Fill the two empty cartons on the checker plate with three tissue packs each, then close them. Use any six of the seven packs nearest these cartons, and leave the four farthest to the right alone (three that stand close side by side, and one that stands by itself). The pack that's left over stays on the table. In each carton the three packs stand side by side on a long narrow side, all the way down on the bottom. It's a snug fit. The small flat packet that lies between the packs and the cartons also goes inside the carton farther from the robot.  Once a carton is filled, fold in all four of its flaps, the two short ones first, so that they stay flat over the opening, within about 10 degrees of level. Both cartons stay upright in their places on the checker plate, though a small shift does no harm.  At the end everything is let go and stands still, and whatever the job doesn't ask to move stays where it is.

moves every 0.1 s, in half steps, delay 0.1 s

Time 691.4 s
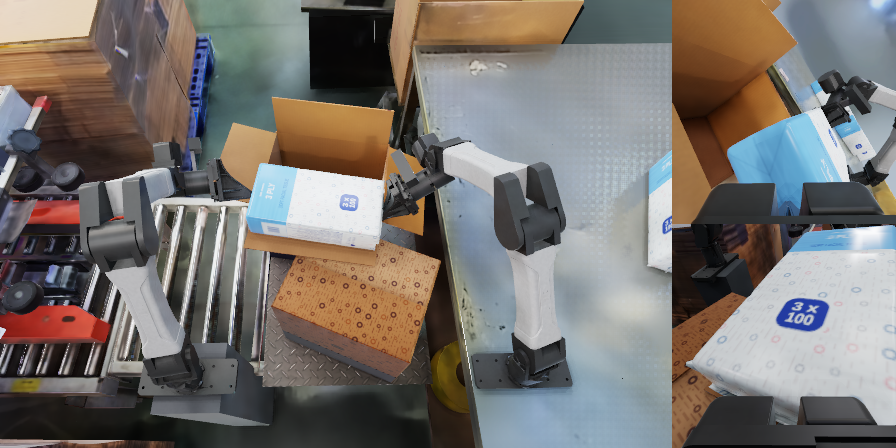C562 R529720369415545471473512596000 L450707381595519527530418451000

R446458508517490532500 L531524474492510489500
R452460509516492531500 L526532478490508490500
R453460508515492529500 L521534479490508493500
R458462507513492528500 L518534481488506494500
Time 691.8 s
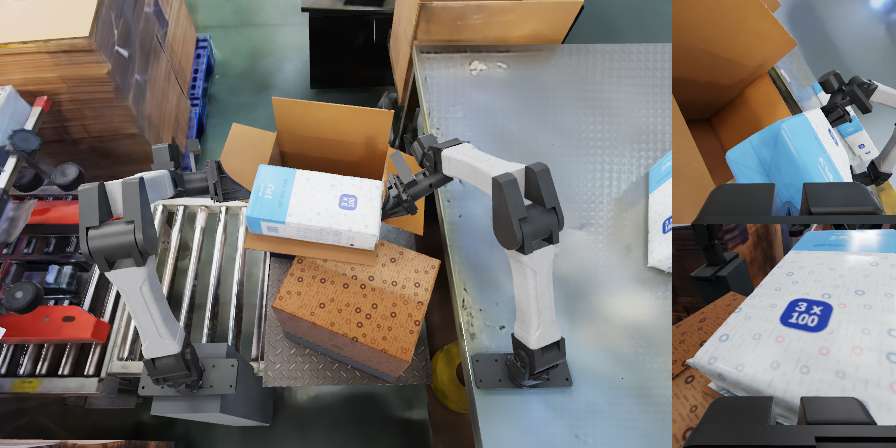C562 R529721370415545471473511596000 L450708381594518527530420449000

R465466507513494523500 L514534485488504497500
R472472506510496520500 L509532488489502498500
R479474506508498517500 L504532492490500497500
R485480506505498514500 L499530496492498499500
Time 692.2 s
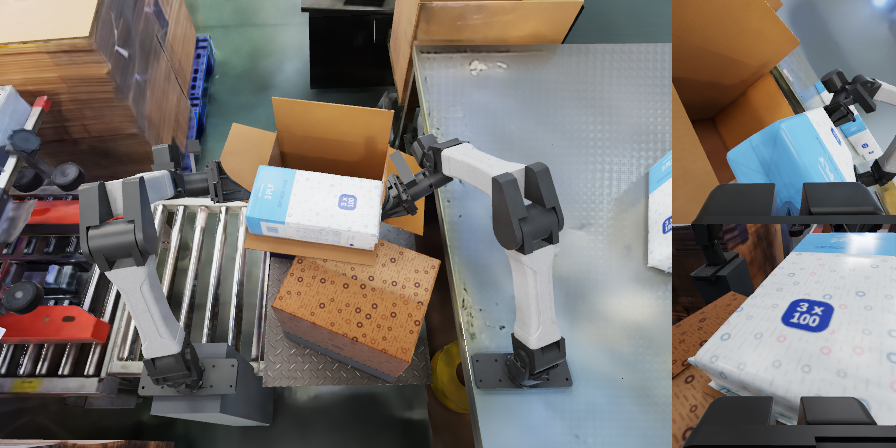C562 R529721370415545471473511596000 L450709381594520528532420449000

R494478505505498514500 L494528495490500497500
R500478503505498514500 L491526494490500497500
R504478502504498512500 L490524493492502496500
R507476500503500510500 L488524494492502496500
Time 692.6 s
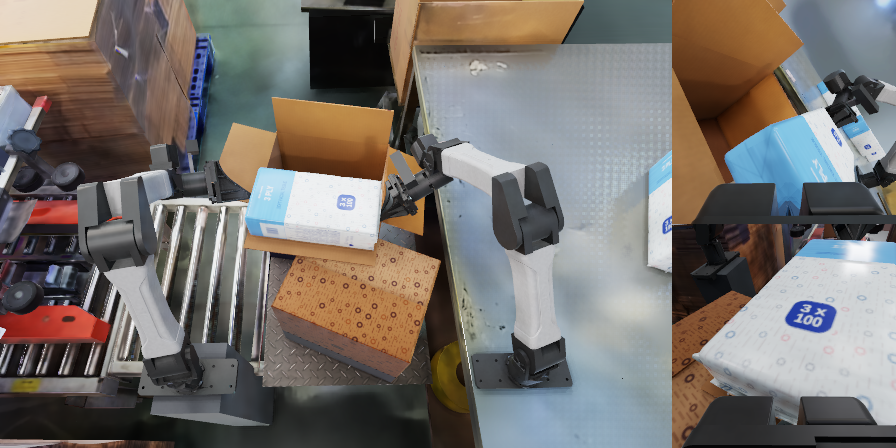C562 R529721370415544471472510595000 L448709382594521529533421449000

R512476499502500509500 L484526495490500497500
R514478499502500509500 L481528494489500496500
R513478498502500509500 L485530494489500496500
R509478498503500508500 L492530493489502496500
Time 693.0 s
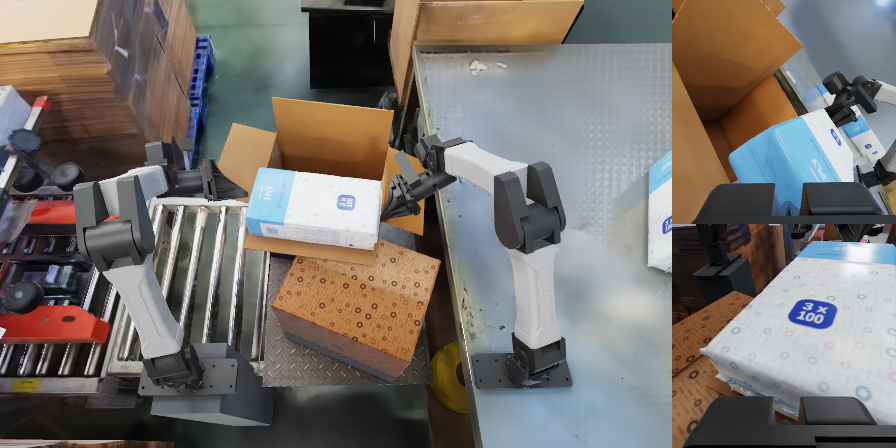C562 R531720370415544471472510595000 L446708383593521529534421448000

R502478499503500508500 L498530491489502496500
R499478498503500508500 L501530492489502496500
R499478498503500508500 L501530492489500496500
R499478498503500508500 L502530493489500496500
